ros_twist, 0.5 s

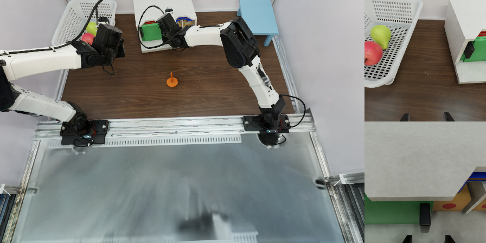R 480 13 86, 85 11 -52, 14 -99 1, 29. L 317 255 171, 85 12 -51, 13 -99 -2, 30. Camera -291 -23 746, 39 -1 -92, -3 -100 0

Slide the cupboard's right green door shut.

right_twist: {linear: {x: 0.002, y: -0.001, z: 0.001}, angular: {x: 0.00, y: 0.00, z: 0.00}}
right_gripper: {position: 0.030}
left_twist: {linear: {x: 0.000, y: 0.000, z: 0.000}, angular: {x: 0.00, y: 0.00, z: 0.00}}
left_gripper: {position: 0.030}
